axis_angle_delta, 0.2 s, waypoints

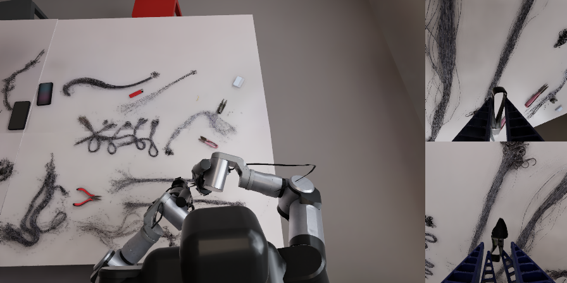R 363 44 95, 17 24 -96, -94 -27 -23, 37. L 358 84 81, 49 -7 -87, 84 29 45, 18. Camera 46 -11 1259, 39 -2 -92, -9 -100 -1

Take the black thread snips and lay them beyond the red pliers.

right position: 3.5 -6.3 1.0; rotation: -0.04 0.38 -0.93 10.4; gripper: 3.8
left position: -0.5 6.1 1.0; rotation: 0.08 0.97 -0.22 0.5; gripper: 0.0
